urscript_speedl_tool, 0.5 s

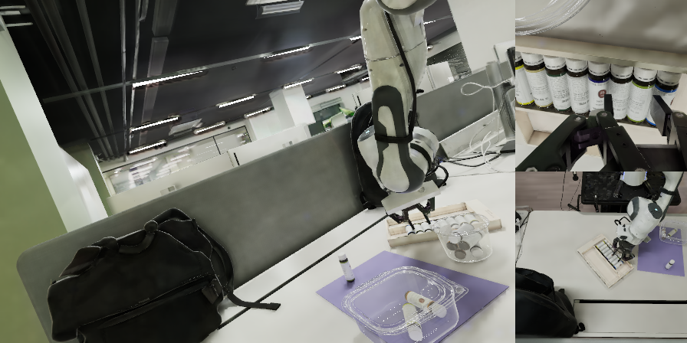R 385 367 826, 26 93 26, -92 15 37, 38. Camera 413, -2 5 100, 93 36 0

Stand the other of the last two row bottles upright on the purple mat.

speedl(in_tool([0.001, 0.030, 0.003, 0.01, 0.00, 0.00]), a=5)
rq_move(139)
